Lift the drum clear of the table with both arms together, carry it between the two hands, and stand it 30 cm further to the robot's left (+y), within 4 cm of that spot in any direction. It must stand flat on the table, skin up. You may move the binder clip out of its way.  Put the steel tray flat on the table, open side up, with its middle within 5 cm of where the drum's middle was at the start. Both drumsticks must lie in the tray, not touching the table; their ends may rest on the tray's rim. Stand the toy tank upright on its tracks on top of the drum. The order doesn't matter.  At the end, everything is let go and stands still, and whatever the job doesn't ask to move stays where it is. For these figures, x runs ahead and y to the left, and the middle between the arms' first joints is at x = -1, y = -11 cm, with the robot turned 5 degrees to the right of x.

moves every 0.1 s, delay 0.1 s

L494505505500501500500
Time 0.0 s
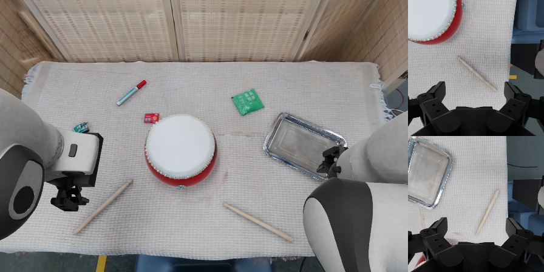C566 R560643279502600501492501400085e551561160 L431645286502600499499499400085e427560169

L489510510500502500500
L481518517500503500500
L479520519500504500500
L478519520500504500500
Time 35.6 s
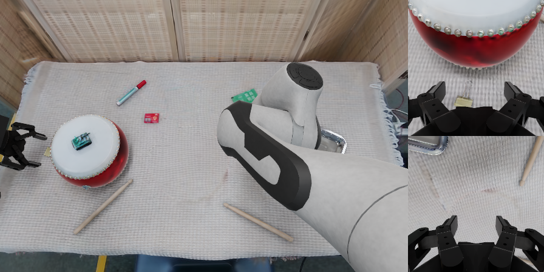C566 R522678320477597499471492405056e549556219 L362703324557582502504500400085e400582259

R534510494500503496500
R533510494499503496500
R534510494500503495500
R533510494500504495500
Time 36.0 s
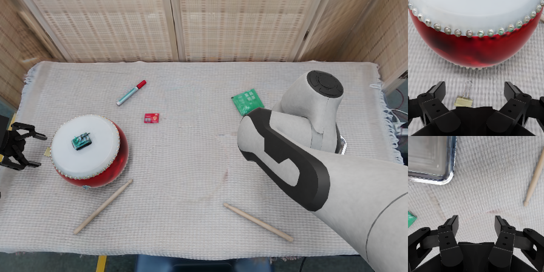C566 R536682318483599499466493406054e551556219 L362703324557582502504500400085e400582259

R533511495500504496500
R534511495500503496500
R534511496500503496500
R533511495500503495500
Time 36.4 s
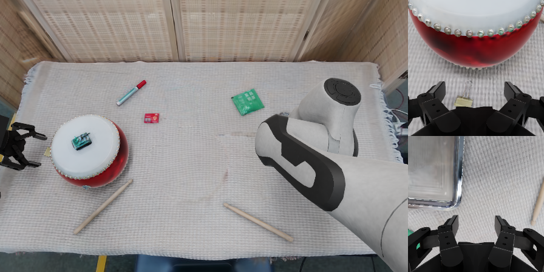C566 R550686317489599499460495408054e553556220 L362703324557582502504500400085e400582259

R533511494500503496500
R531510495500503496500
R520507497500502498500
R515505498500501498500
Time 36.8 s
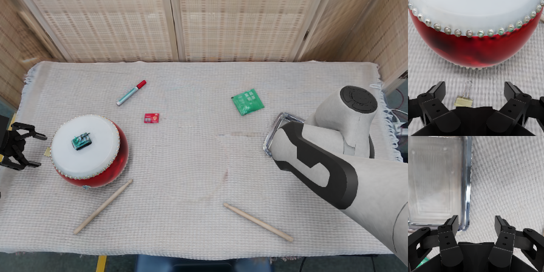C566 R563690315495600499456497410054e554557222 L362703324557582502504500400085e400582259

R514505498500502498500
R518506497500502497500
R514505498
R507503499
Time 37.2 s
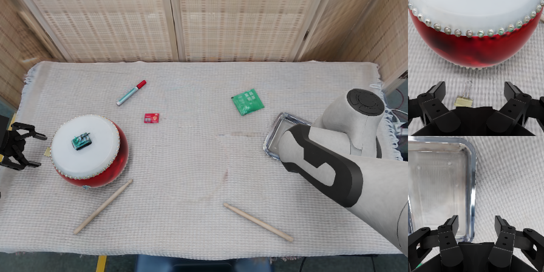C566 R570692314498600499454499411054e555557223 L362703324557582502504500400085e401582259

R507502499500501499500
R507503499
R507503499
R507503499501501499500
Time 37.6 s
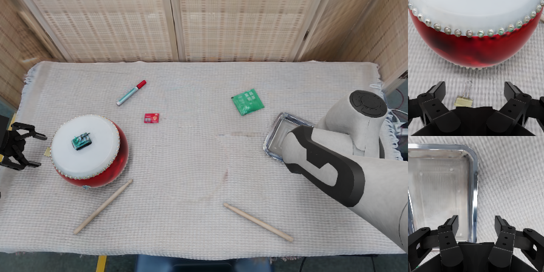C566 R573693314499600499453499412054e556557224 L362703324557582502504500400085e401582259

R508502499
R505502498
R502502499
hold
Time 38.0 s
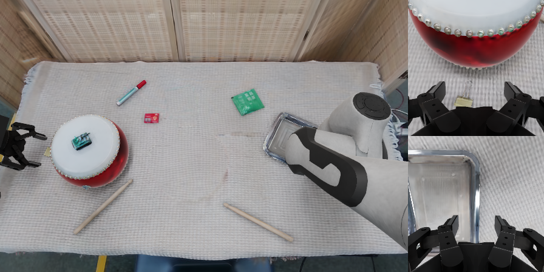C566 R575693314500600500452500413054e556558224 L362703324557582502504500400085e401582259

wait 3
R499511500
R499521501
R498532502500501500495
R498533504500502500495
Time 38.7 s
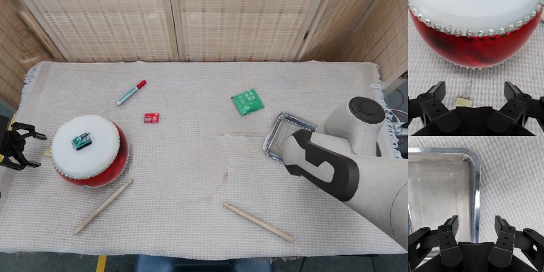C566 R575699314500600500452500413053e555560229 L362703324557582502504500400085e401582259

R497532505500501500493
R498532505
R498525503500500500495
R499519502
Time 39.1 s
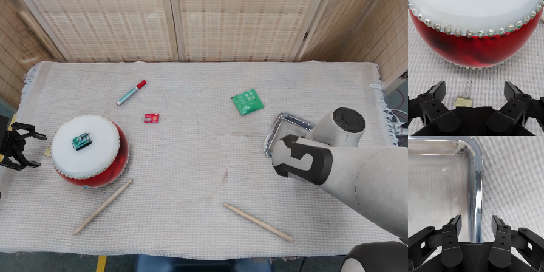C566 R574712315501600499450500413045e554565239 L362703324557582502504500400085e401582259

R499507502501500501460
R499502502501500501460
R500499500500500500460
R499499500500500500470
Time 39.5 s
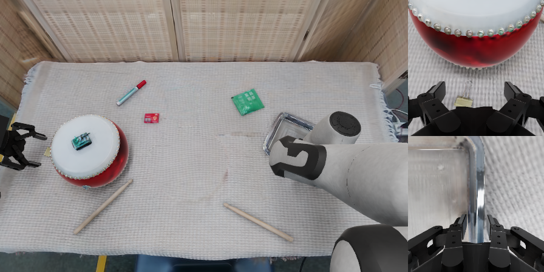C566 R574716316500600500450500413026e554567243 L362703324557582502504500400085e401582259

R499499500500500500478
R499500498499501500479
R500500498499501500479
hold
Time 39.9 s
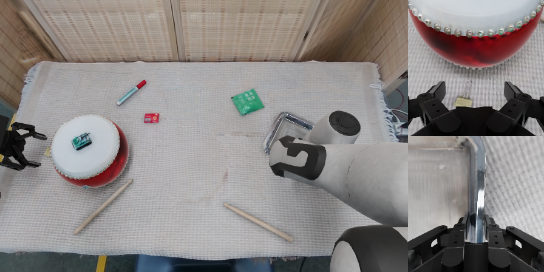C566 R574716316500600500450500413022e554567243 L362703324557582502504500400085e401582259

hold
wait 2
R500500499503500498490
R499500499506500496490
R499499499509500495490
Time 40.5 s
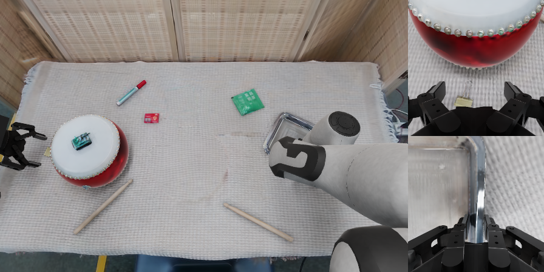C566 R574716316502600502450502413021e553567242 L362703324557582502504500400085e401582259

R499497500509500495490
R500496500509500495490
R500494501509500494490
R500489501509500494490
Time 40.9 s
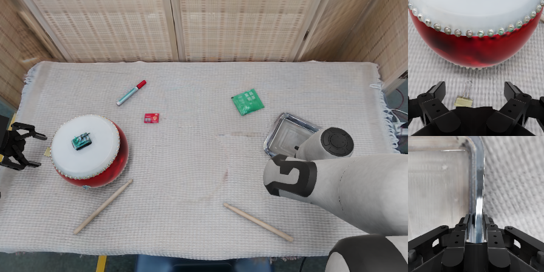C566 R574715315508599514451516415018e551566240 L362703324557582502504500400085e401582259

R499485501509500495490
R499473500508500495490
R499463500508499495484
R498453501506500497486
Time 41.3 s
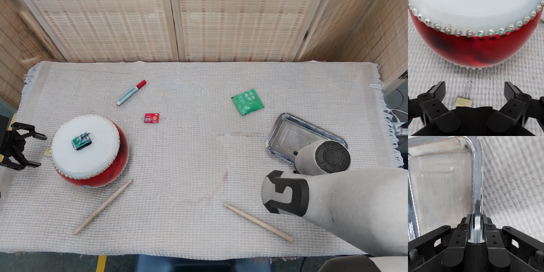C566 R574705315516595527453531418013e546562233 L362703324557582502504500400085e401582259

R498451500504500499488
R502445501502500499488e503481445
R499437501501500500489e487484440
R496449499e487488449
